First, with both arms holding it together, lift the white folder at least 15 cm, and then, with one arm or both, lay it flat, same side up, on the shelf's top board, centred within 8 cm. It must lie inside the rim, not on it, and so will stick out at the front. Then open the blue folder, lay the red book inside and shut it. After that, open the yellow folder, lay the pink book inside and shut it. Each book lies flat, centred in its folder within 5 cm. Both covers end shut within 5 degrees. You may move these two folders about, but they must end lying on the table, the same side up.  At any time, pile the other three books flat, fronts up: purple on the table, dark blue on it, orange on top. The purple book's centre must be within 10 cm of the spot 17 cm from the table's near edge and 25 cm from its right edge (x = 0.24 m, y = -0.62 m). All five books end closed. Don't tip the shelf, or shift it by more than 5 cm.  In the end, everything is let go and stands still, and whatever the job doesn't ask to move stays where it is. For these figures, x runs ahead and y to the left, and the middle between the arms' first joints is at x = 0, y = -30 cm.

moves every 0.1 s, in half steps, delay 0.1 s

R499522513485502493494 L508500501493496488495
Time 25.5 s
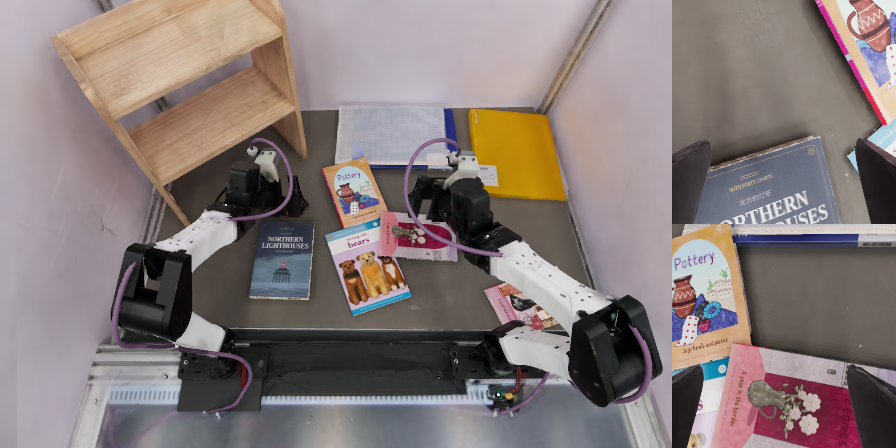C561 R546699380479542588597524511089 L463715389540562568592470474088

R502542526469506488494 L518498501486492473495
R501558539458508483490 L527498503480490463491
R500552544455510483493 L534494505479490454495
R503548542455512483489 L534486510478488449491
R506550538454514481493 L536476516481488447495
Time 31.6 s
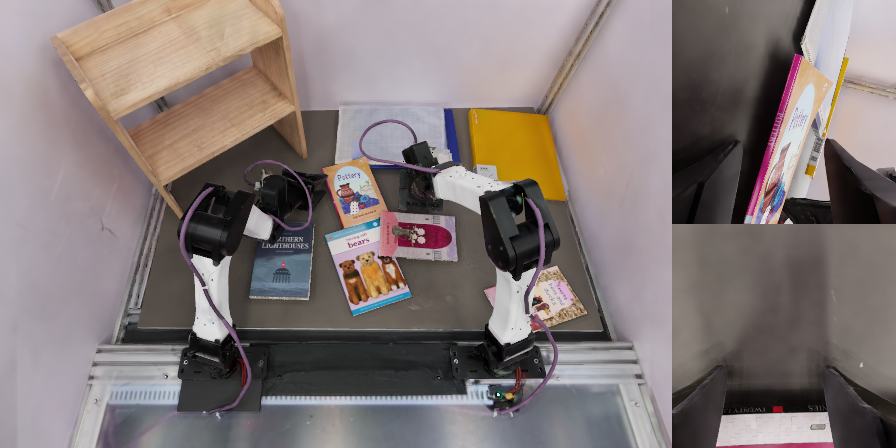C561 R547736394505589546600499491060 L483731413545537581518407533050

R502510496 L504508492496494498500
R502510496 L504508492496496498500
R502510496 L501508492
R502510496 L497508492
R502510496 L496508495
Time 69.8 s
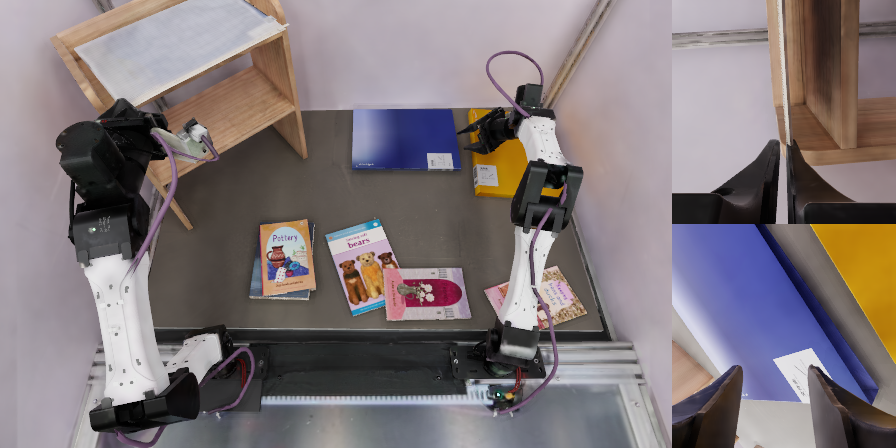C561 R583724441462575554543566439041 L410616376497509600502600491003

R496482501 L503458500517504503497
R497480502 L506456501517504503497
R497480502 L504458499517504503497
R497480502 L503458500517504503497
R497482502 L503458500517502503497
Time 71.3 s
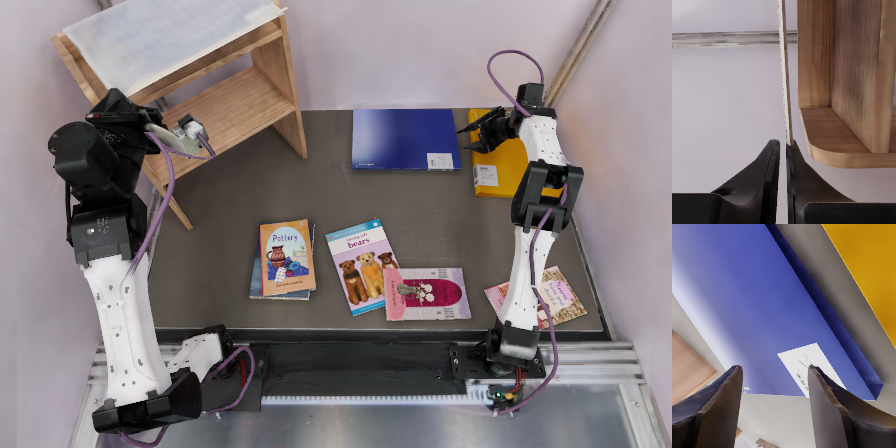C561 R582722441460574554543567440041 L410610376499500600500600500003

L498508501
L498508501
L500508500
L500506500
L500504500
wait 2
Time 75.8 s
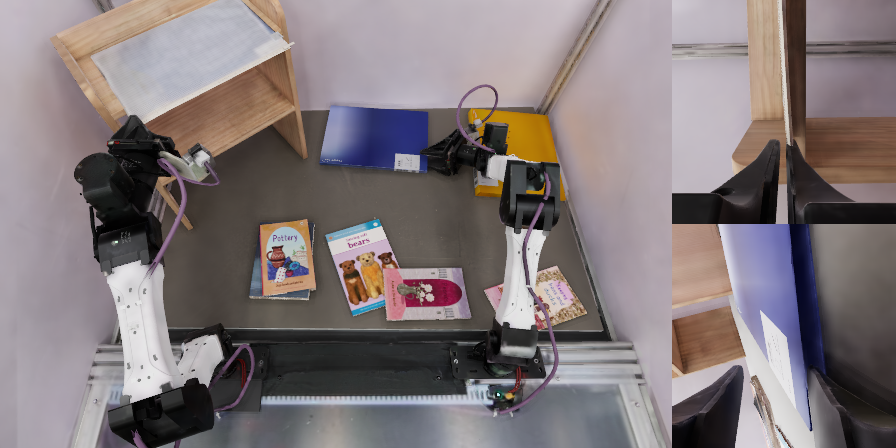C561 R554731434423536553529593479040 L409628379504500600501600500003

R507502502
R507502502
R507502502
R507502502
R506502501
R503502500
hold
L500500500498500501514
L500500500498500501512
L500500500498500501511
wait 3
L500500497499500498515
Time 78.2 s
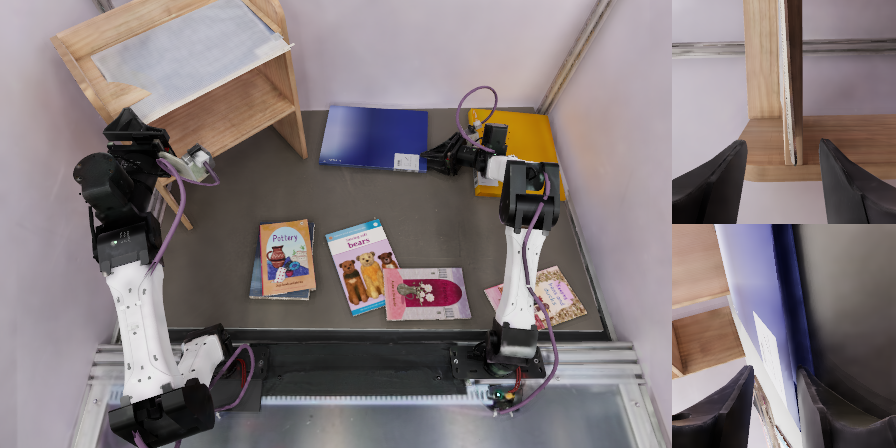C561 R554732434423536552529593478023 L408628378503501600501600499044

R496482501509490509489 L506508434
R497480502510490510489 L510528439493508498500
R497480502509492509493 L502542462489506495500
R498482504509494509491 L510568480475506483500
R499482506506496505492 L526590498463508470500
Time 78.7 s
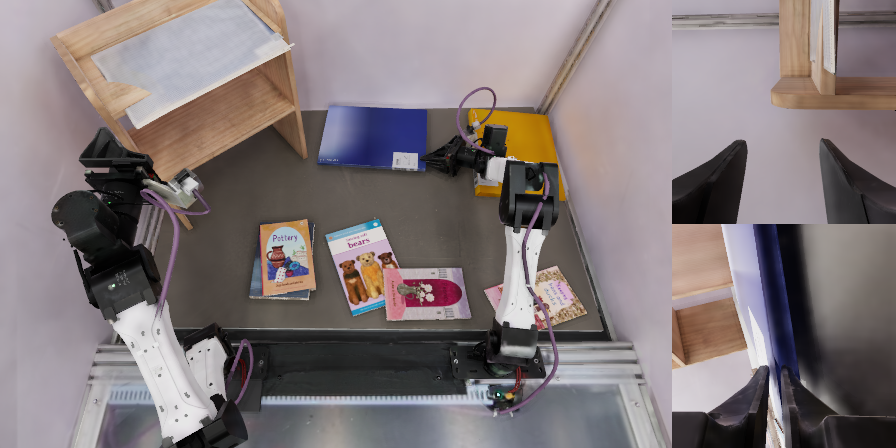C561 R554732433420533551527594480007 L407622362499495600498600505044

R499466481515502514493 L527604500454506461500
R500452456522508523494 L527598493455502459500
R501450450522510523494 L517576490464498467500
R504438440529516516495 L515578489461496464505
R508436440536522506496 L516584491458496463505
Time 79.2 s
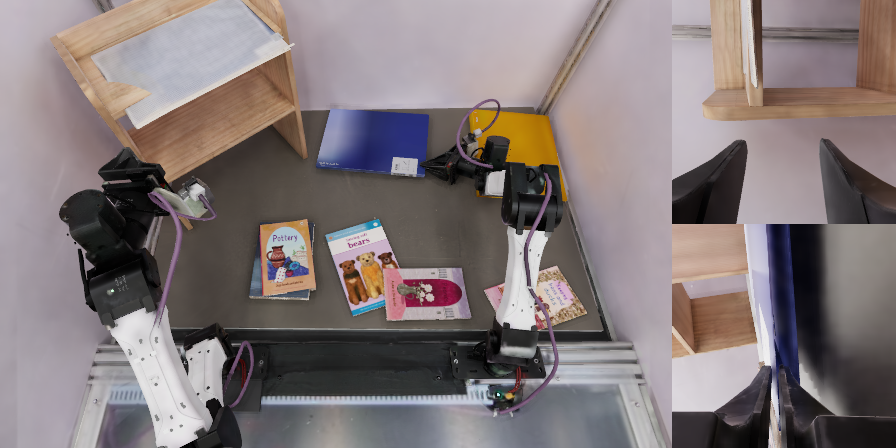C561 R553730426419522555519598488005 L411634360504514599514598485044

R509442451533520501496 L514570492465496469500
R509436454542522497497 L516576491462496466500
R510432456555526490497 L519580486461496464500
R508432464552522489497 L517564490468496469500
R508418470559518479497 L521570487464496467500
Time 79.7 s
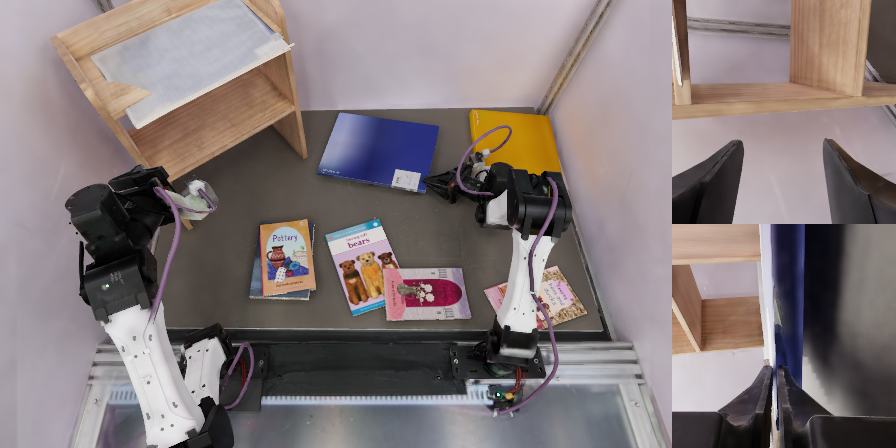C561 R553729411425515565515599495003 L413644358505532594530590468048

R505408476565516470497 L524574485461496464500
R503402463569516462497 L526584481456496460500
R502398459573516457497 L529590479454496457500
R500402460573516454497 L532592476453496455506
R497410458572516452498 L538588474451498454506
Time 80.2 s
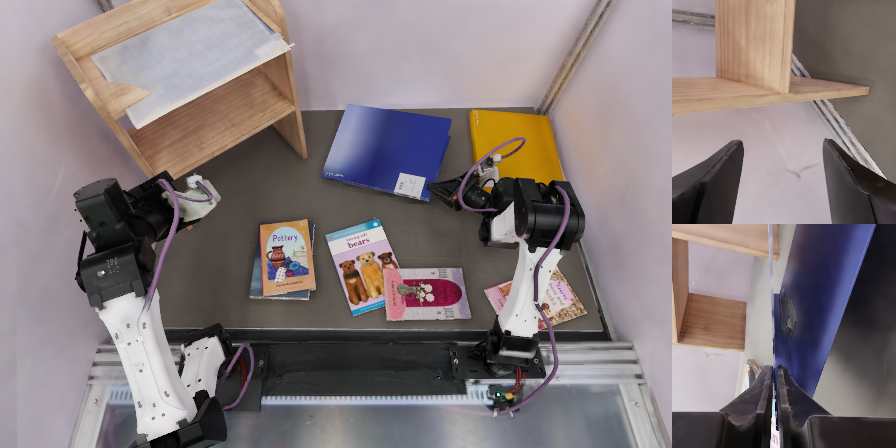C561 R553719401431508572529594517003 L415656355509551586547574451049

R492418459570514454498 L543586474453498453506
R490424463569510455498 L544582473453500453500
R489434471569506455498 L543582471453498453500
R489440475566500454498 L545582470452498451500
R487446479566498454498 L545582470453498450500
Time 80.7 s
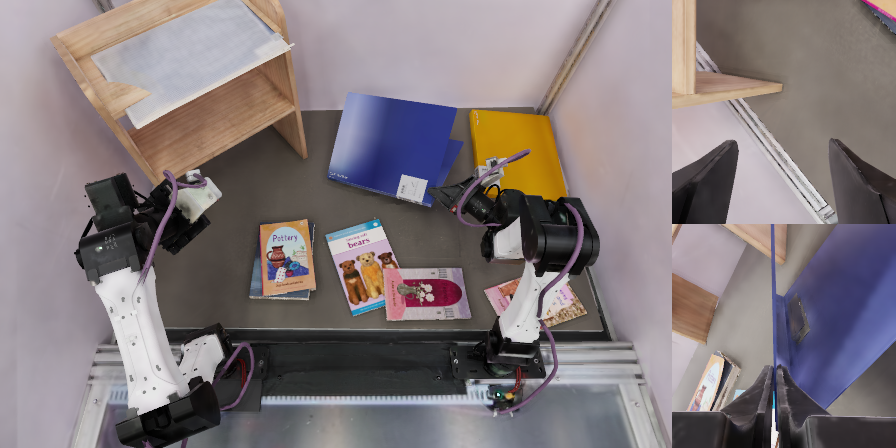C561 R552709392434500575549576543002 L419670352521568570562546437055

R486448478563496454498 L545584467453498450500
R484452475563494454498 L546586464451498449500
R483454473563492454498 L549590462449498448500
R482458471561490455498 L542568469462498458500
R480460470561490455498 L536546474475498469500
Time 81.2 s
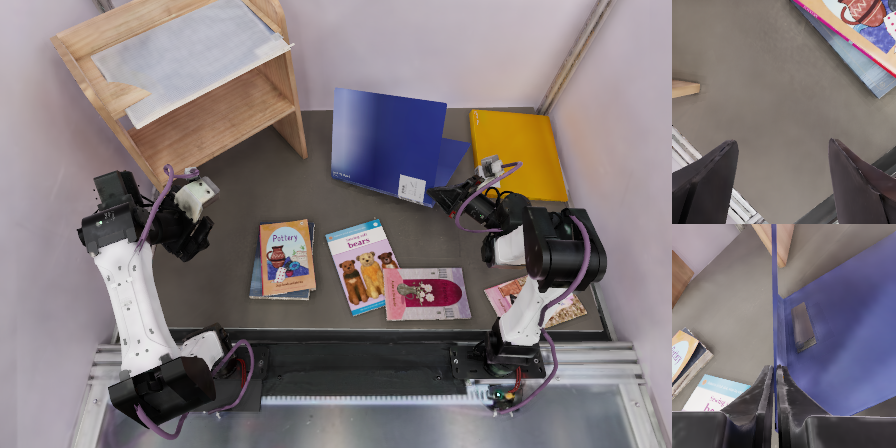C561 R549703388430494571561547564002 L423683349535578552571514431055

R480464470560490456498 L529524479485500479500
R479468471560490456498 L526514481490500483500
R478474474558488457498 L524514482491500484500
R478478477558484460498 L523514483491500484500
R479484478559482462498 L521512485492500489500
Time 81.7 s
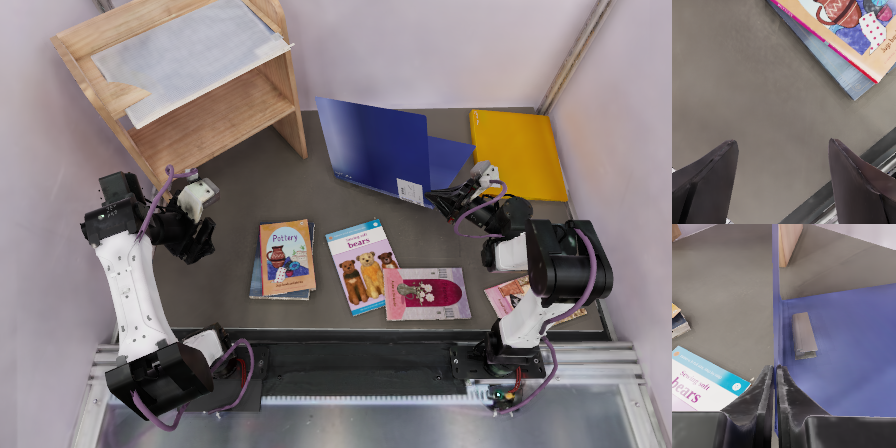C561 R547700383423492563562511578002 L425686348541578547572505431055

R480488480557482463498 L515510489494500492500
R479492481560480464498 L508504494
R476494481560480464498 L505502496
R474498484560480464498
R472502486558480465498
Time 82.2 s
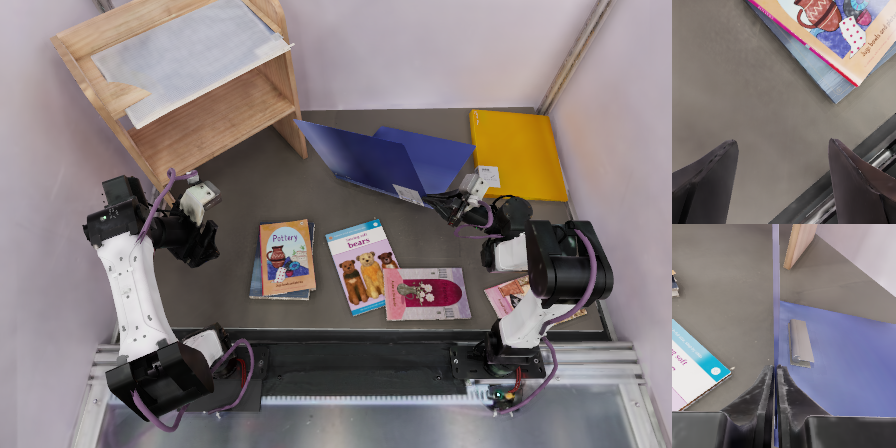C561 R544700380414493551551476583002 L427687346544578545573499431055

R471510487558480467498
R469516491559480469498
R465522493560480471498
R463524497562480472498
R463526500562482472498
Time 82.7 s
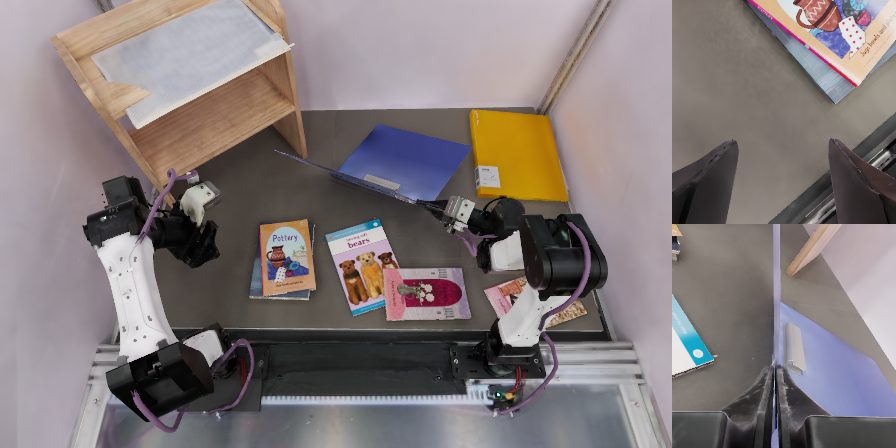C561 R540704378408496539535444575002 L427687346544577545573499431055

R464528502562480472498
R465530503562482472498
R465536503560482474498
R466542505561484475498
R468546506559484476498
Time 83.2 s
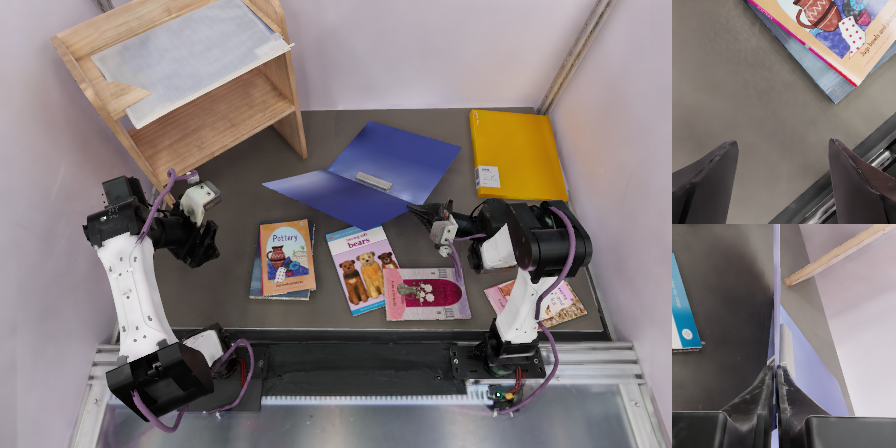C561 R535711379404500529517418555002 L427687346544577545573499431055

R472552503554484473514
R476556501548486467506
R482560496540486463511
R486562498538486460500
R488546501529498462512
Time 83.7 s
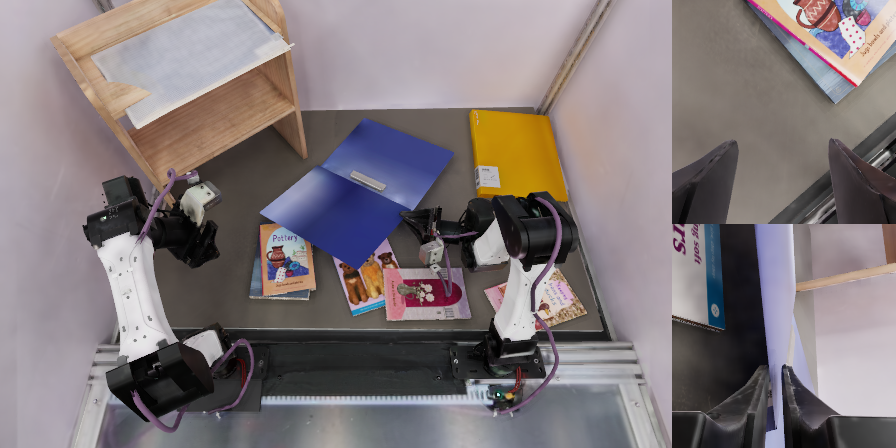C561 R532723379403511522497405532011 L427687346544577545573499431055

R487528502521510465507
R484514505515518467512
R486508505512522469508
R490512507508526470512
R494512509506528471507
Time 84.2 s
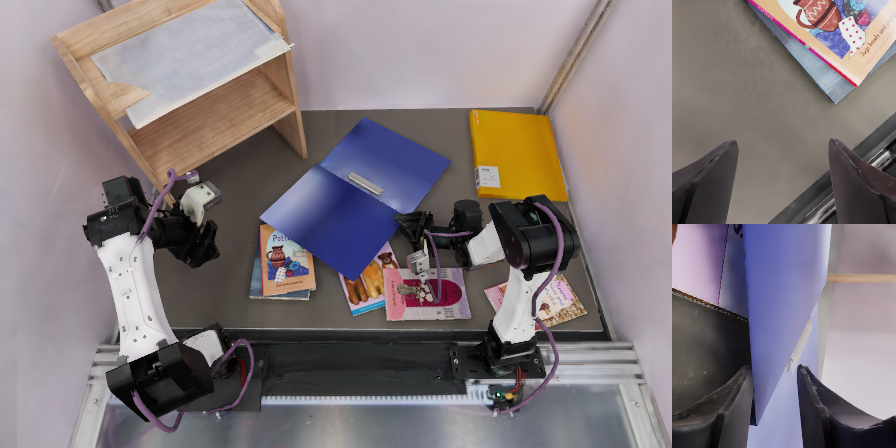C561 R530729379409529530478406525030 L427687346544577545573499431055

R516506495506522478505
R539500479505516486500
R549480472503520490500
R542464477501522492500
R527458490502520493500
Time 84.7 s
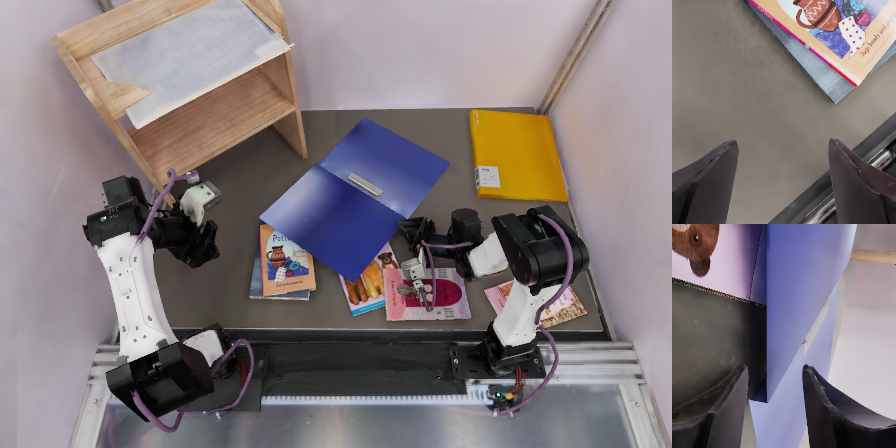C561 R534730375416537539472408527034 L427687346544577545573499431055

R515460497499520496500
R508480494491520494500
R505490489488520494500
R503488490489518495500
R504490492492518496500
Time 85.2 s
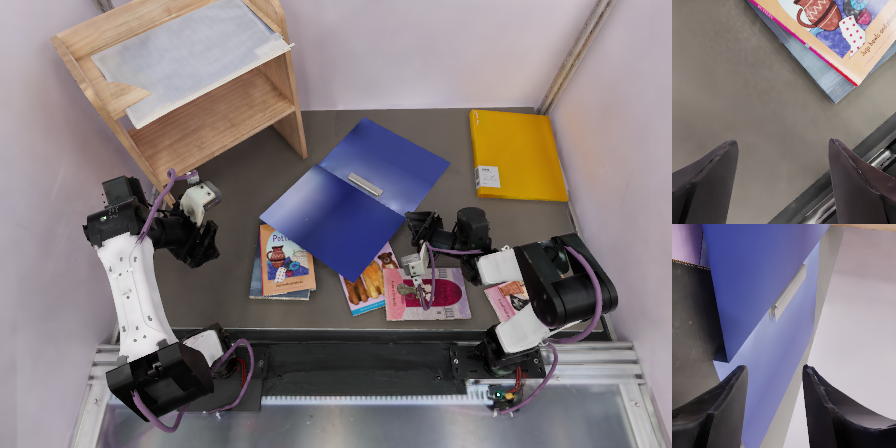C561 R537721376421537549473408527034 L427687346544578545573499431055

R504494492490516497500
R502494493492514496500
R502490493492514496500
R502490496495512496500
R500492497496508498500
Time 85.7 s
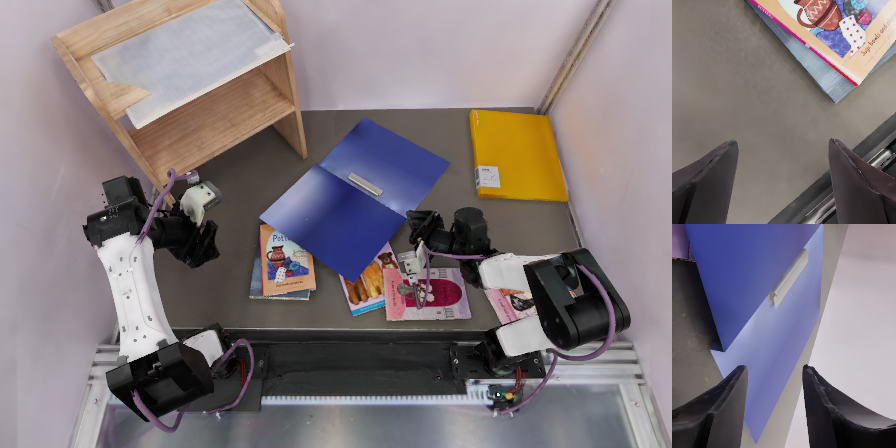C561 R537719375427541554473409532034 L427687346544578545573499431055

R500494500497506500500
R497494500
R496490501
R494488502
R494486502
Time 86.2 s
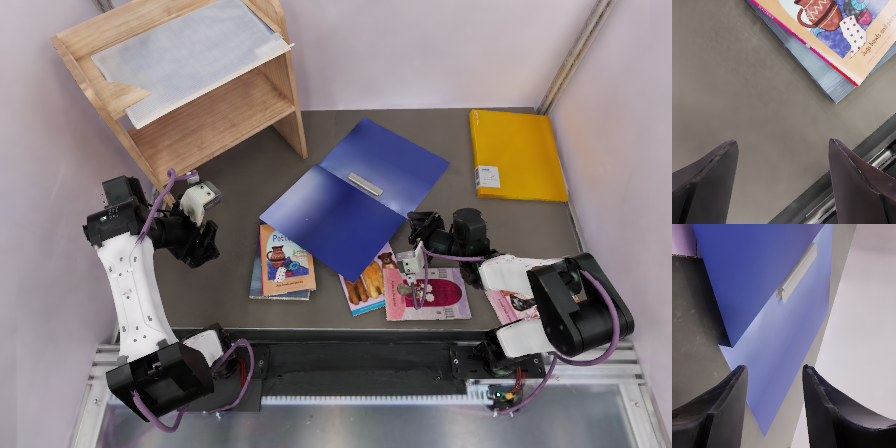C561 R538719375428543555473410535034 L427687346544578545573499431055

R497488502
R498490504
R498494504
R498496504
R498496504
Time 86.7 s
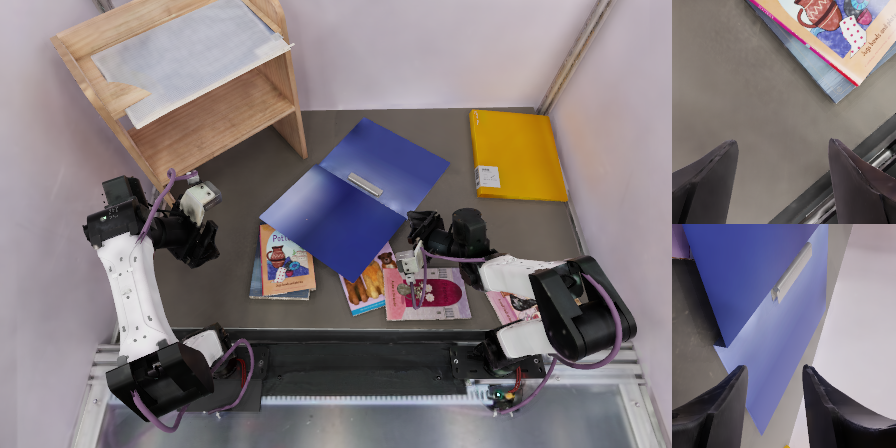C561 R538718375429542556473410534034 L427687346544578545573499431055

hold
hold
hold
hold
R488494487487502499500 L507522520487496502500
R476486473472506498500 L514542539472490503500
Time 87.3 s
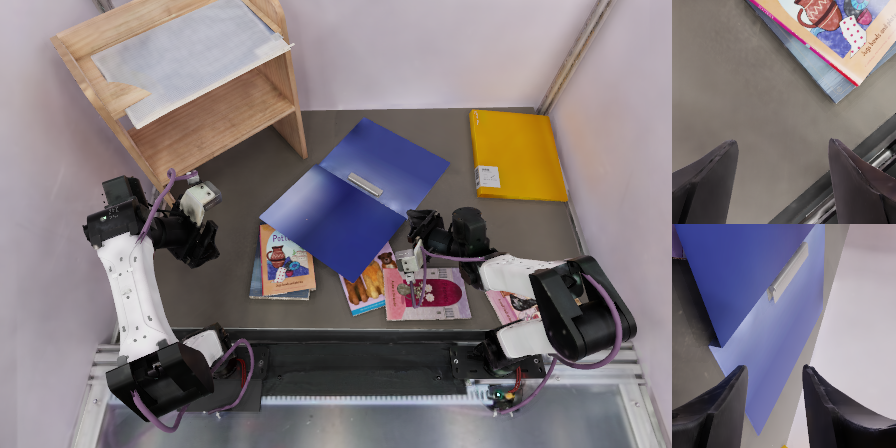C561 R537718375428542556473410534034 L427687346544578545573499431055

R476484471470506500500 L515546544471490504500
R482488466464510499500 L517552554468482506500
R494512458456514495500 L519548560471476511500
R493524453451514491500 L528538562475476513500
R493518450456514490500 L534536567479474515500
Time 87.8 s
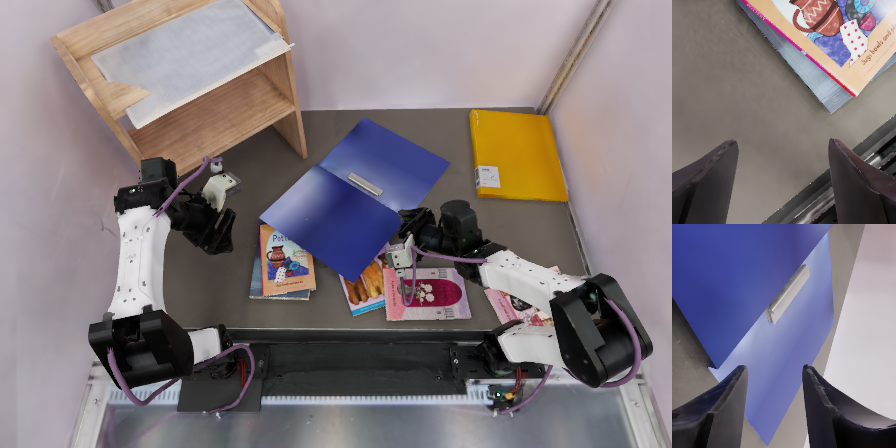C561 R530712370429551549475417550034 L433698354539588528575487435055

R498514450457516489500 L537530574483470517500
R500514446457518489500 L545524579489470518500
R505514456466516490500 L534510567495474516500
R508512457466516488500 L539510563499474516500
R509512454467518485500 L546508560499474516500
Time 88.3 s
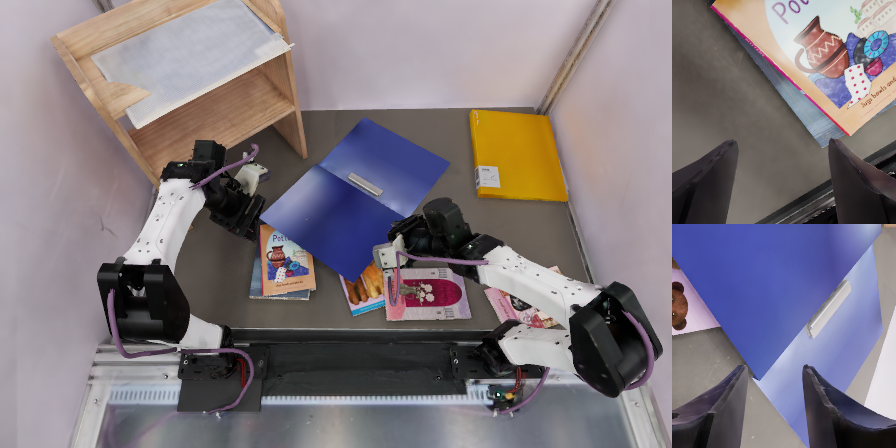C561 R527711362434562542475429565034 L441706363529594520582487444055

R504506448465518483500 L563512566500474517500
R505506456473514487500 L550510558501478514500
R516508454474518484500 L552510554504476512500
R519510449471518481500 L557508550507474512500
R515504439470520480500 L575508554508476514500
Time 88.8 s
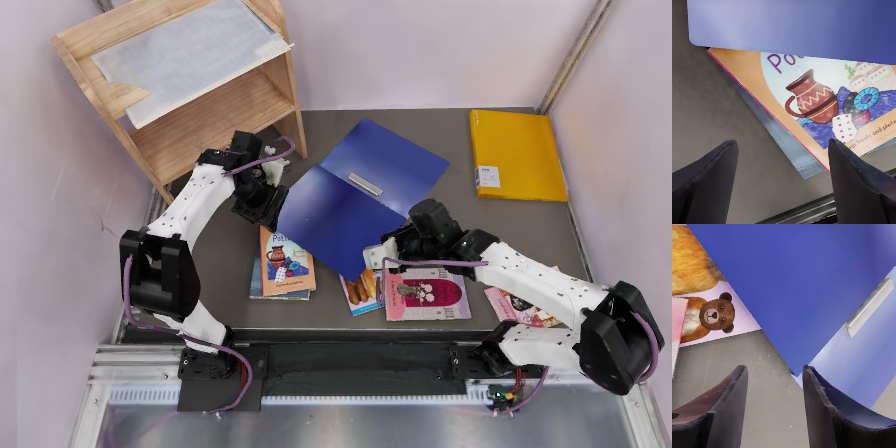C561 R526711353442574534475444579034 L452710371517597519589493454055

R514500455477516485500 L561506547508480511500
R522506452479520481500 L562508544508478511496
R528512447478522477500 L564506540510476510500
R524508438476522473500 L581506543513476511500
R523506453482520479500 L569504536511482509500
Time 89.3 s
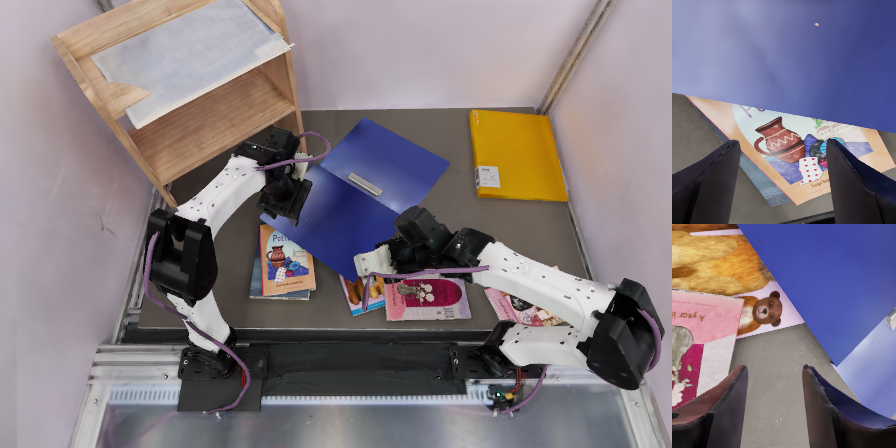C561 R525709343451583529476456587034 L466714376509597521592500462052

R531510455482522476505 L567504530513480508500
R539514449483524470505 L570502531514478509500
R541512440482524466500 L585504532516478508500
R534510455487520472500 L573504526515482507500
R543512457490522470500 L569506516515482507500
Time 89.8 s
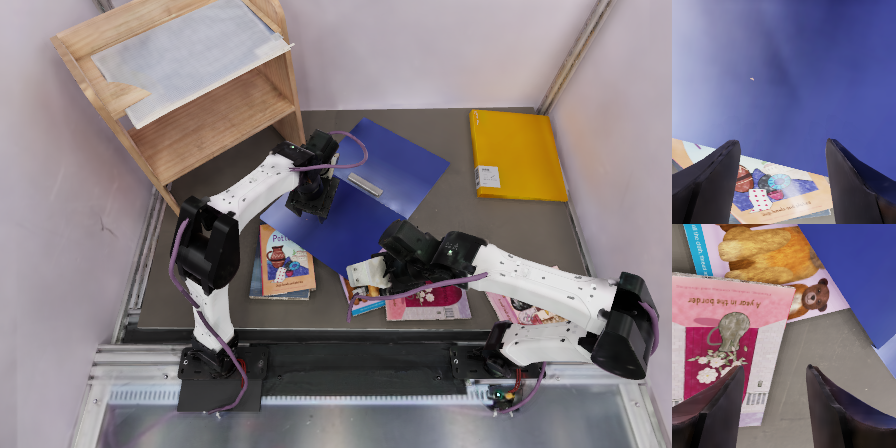C561 R527708333464590524480467592039 L481717379503597526595505468052

R549512455495524466500 L568502515516480505500
R550510446498524464500 L586500519519480506500
R543508461500522470500 L572500514518484504500
R551508468505524469500 L569502509516482505500
R553508471509526469500 L567502503518480504500
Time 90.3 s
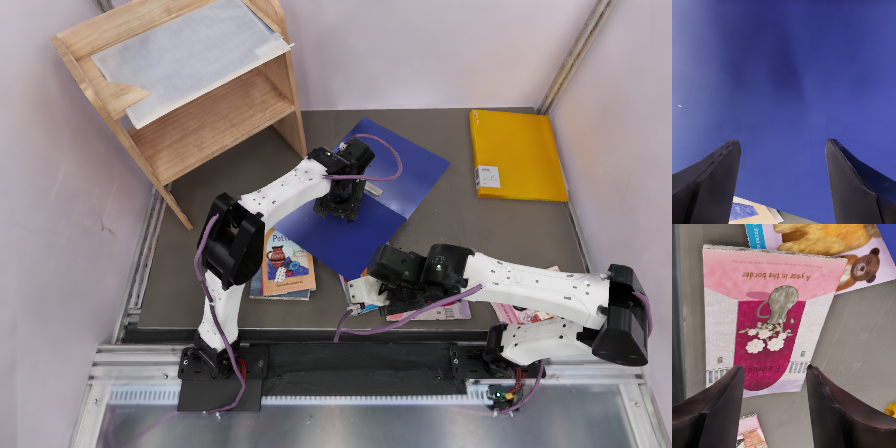C561 R531709325478594525483471594039 L493719379500595531596509474052

R556506464514524465500 L582500504520478503500
R548504475513520471500 L566502499517484503500
R550504481517520473500 L564502493517484503495
R551504485523520473500 L560502491518482504495
R553504481529520472500 L576500492521480502500
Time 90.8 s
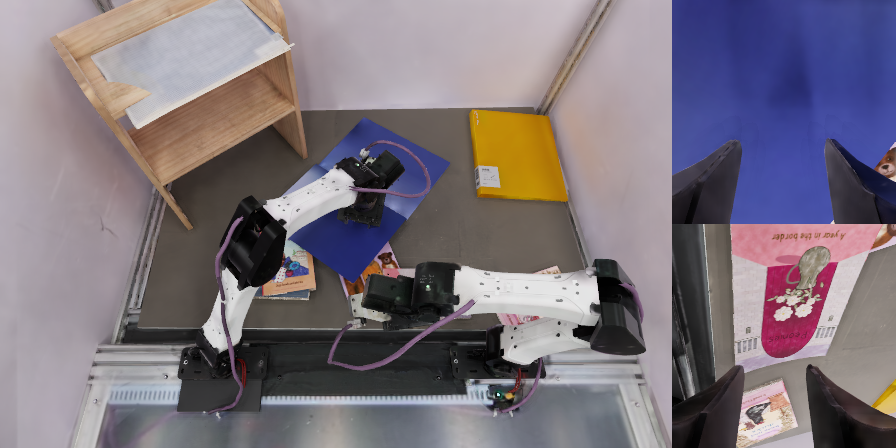C561 R536710317494594532488467594039 L508721377497592539598510483048

R549506489526516474500 L565500490520484503500
R551508495529516476500 L561502482518484501500
R553508501533514478500 L559500482520484500500
R555512497538512477500 L570498481523482498500
R551512502533510478500 L558496485520486500500
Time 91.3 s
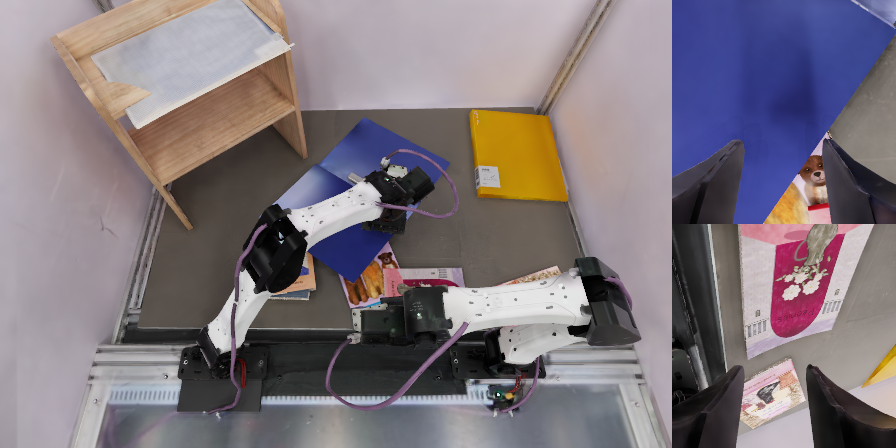C561 R539710313501590543491457590039 L521723373497589546599509488048

R548510507536508481500 L558498477520486500500
R544508513541506485500 L556498474522484499500
R543510511545502487500 L562498470525484497500
R539506513539502486500 L550496473520486497500
R535504517540500490505 L552496469519488496500
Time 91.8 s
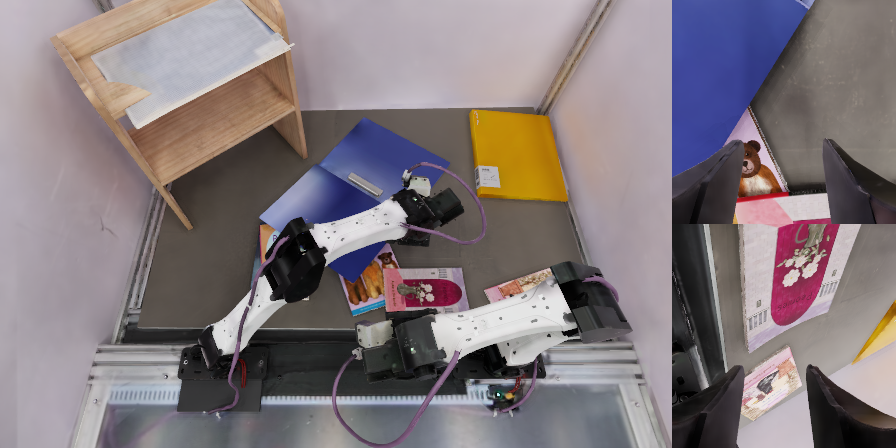C561 R542713310505582557490443582039 L535724366498585553600506493048

R530502518540500493505 L547492473521486495500
R530502518540496493500 L548490475522486493500
R527502520537496493500 L543492471522488496500
R527496523532498494500 L531492478519490499500
R519500519539492499500 L512492493514490502500
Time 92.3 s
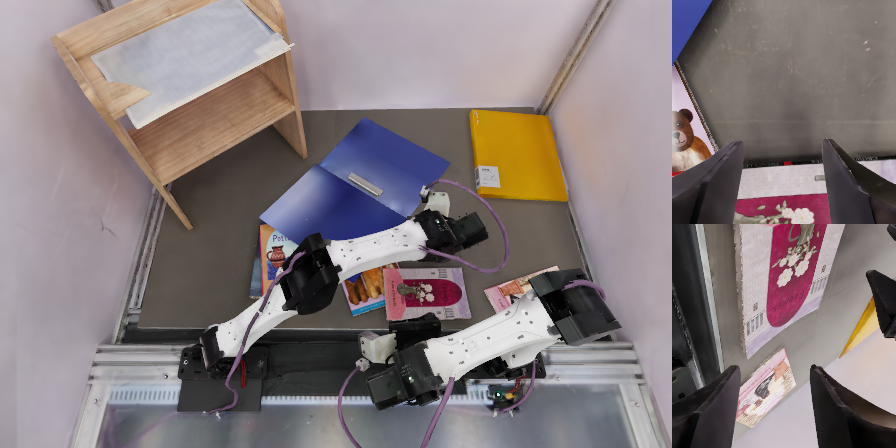C561 R543716309503573569491432573043 L546725358501581559600501497048

R513504515547488503500 L498492507512490503500
R513506515543486501500 L491490514511492505500
R510504517540488503500 L489492513511494505500
R504500519533490508500 L491492511509496506500
R503500518530488508500 L491492511508496504500
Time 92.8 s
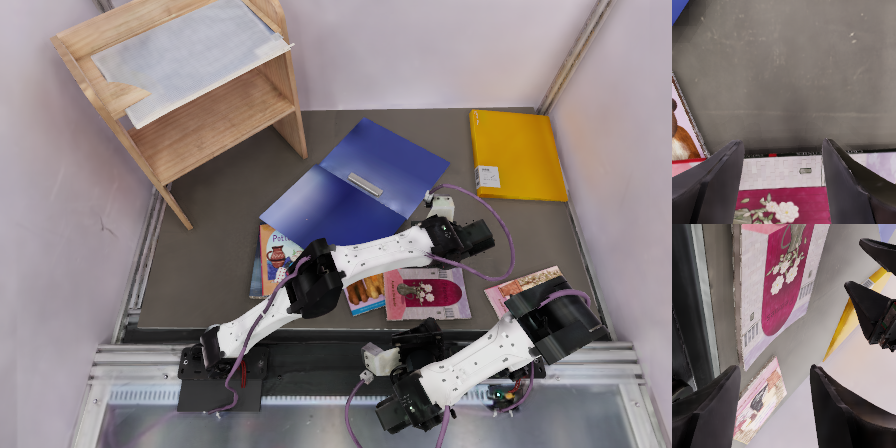C561 R542718307496561579490421561043 L547724357500579561600500500048

R502502516529488506500 L494492509508496504500
R502502516529486506500 L496496505507498502500
R503500518528488504500 L498498504
R507496520524490499500
R508490521520494497500
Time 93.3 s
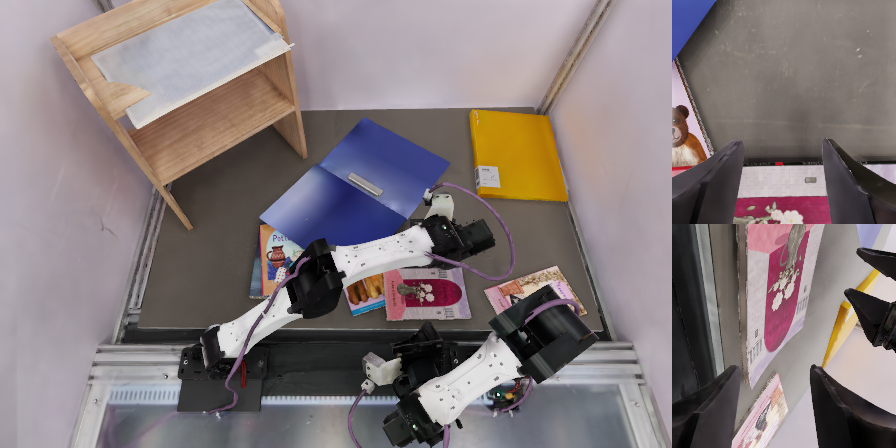C561 R541721306487553584493415552043 L546723358497577564600502502048

R509488523518494497500 L502504496
R511486522518494494500 L502504496
R512486523517494493500 L502504496
R511488519514496492500 L502504496
R511488515510496493500 L502504496
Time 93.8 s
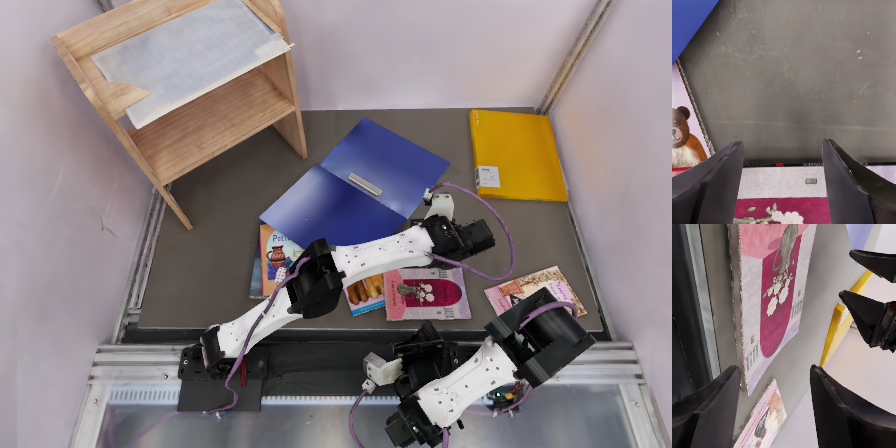C561 R541721307486549586494413549043 L546723358497577564600502502048

R507490510508498494500 L500502497
R506494505504500495500
R504496502
L503496500
L503496500
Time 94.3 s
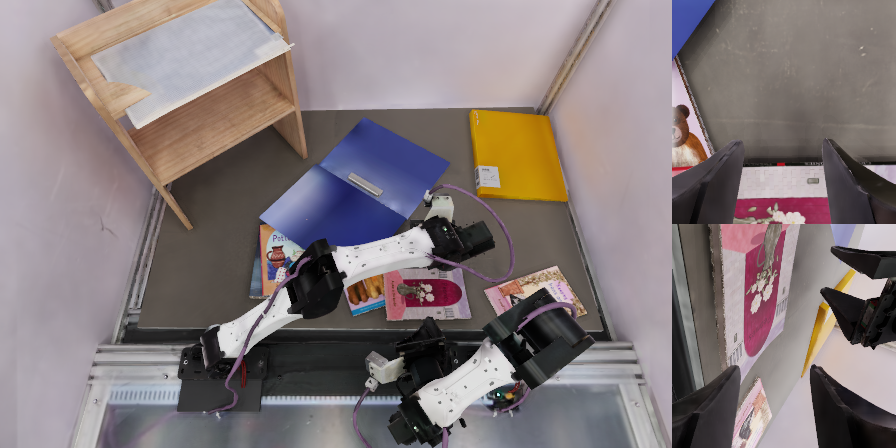C561 R542719309486546588491411545043 L546724358497577564600503501048

L502496499
hold
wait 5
R499528498 L502522499499498498512
R499550498 L502542499499498498512
R499552498 L503542498499498498509
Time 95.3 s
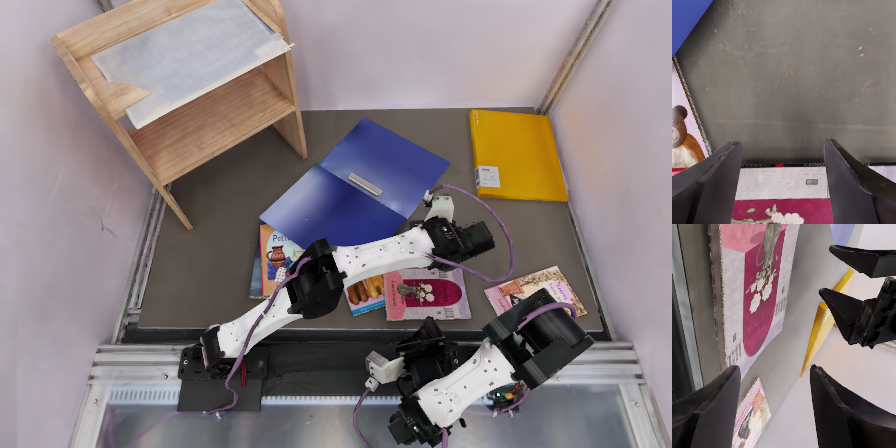C561 R542720309486546588490411545043 L546725358497577564600503501054

R501558502 L504536499
R498554504496500505500 L511524502501498494500
R498550504 L508524501
R499544508 L507524500
R494536509 L504528499
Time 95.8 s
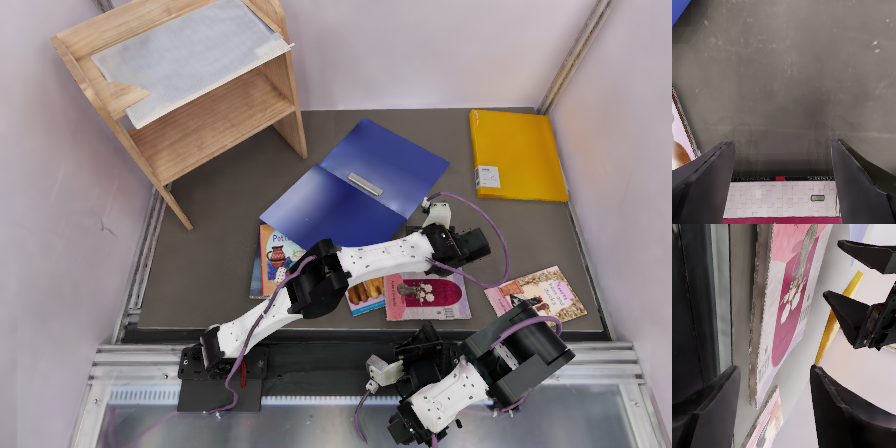C561 R543729309486546588489411544043 L546731358497577564600503502059

R495530514 L502534499
R495524511 L502528499
R495518514 L504522499
R493512518 L502518499
R495508524 L502516499
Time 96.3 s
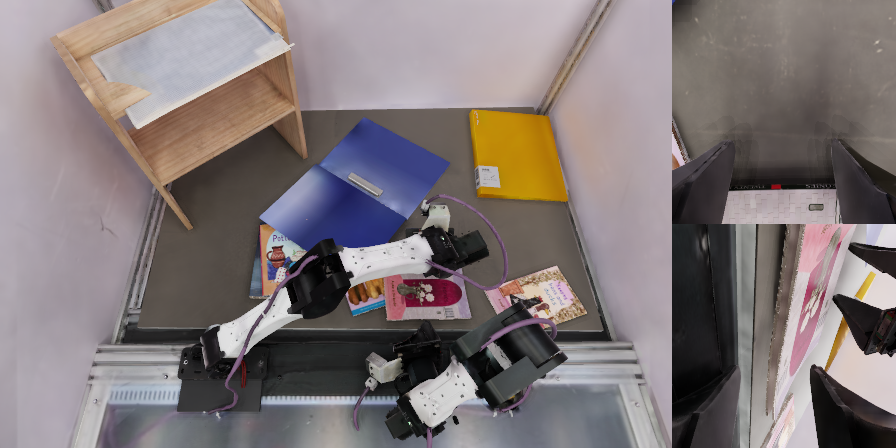C561 R543733311487547587490412546043 L546733358497577564600502502059

R494508519 L499516498
R492506513 L499516498
R489506505498498507500 L499516498
R490504503498498507500 L498516497
R488504501499498508500 L498514497
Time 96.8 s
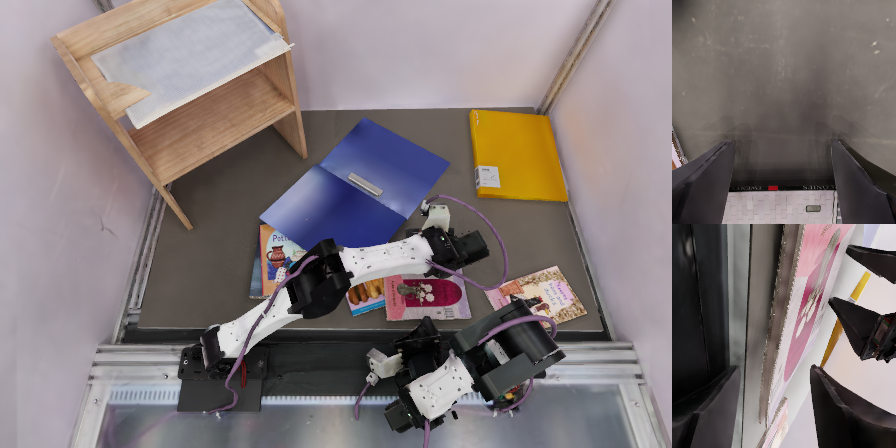C561 R544733313488547588488412545043 L546734358497577564600502502059

R488504501499498508500 L499508498
R488504501499498508500 L499506498
R488504501499498508500 L499506498
R488504501499498508500 L499506498
R491504501500498507500 L499506498
